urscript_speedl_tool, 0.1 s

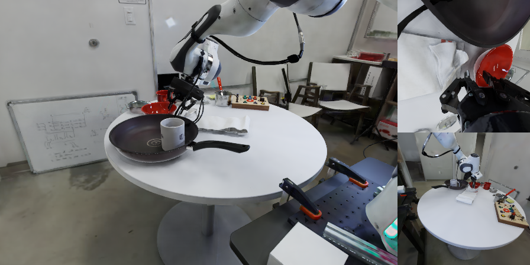R -103 356 914, -43 89 13, -89 -44 10, 44. Camera 402, 1 45 89, 100 -2 0

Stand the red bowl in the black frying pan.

speedl(in_tool([-0.002, 0.001, -0.003, 0.01, 0.06, -0.03]), a=5)
rq_move(243)
